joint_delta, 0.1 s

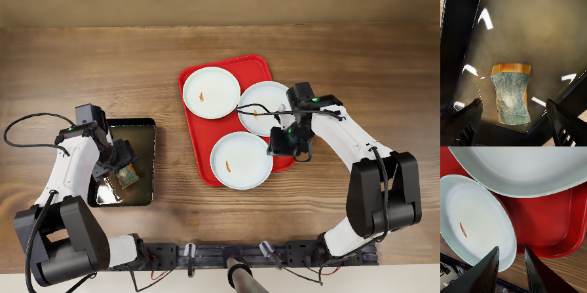R joints 11 102 65 -56 -20 10, 277 -130 58, -13 33 -93, 0 -94 -34, 32. L joints 14 89 53 -52 0 -14, 247 310 61, 3 0 -100, 50 -87 1, 76. Camera 32 30 894, 30 -1 -95, -2 -100 0

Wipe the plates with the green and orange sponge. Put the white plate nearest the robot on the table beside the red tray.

R507512465528498518499 L494532444562499478499
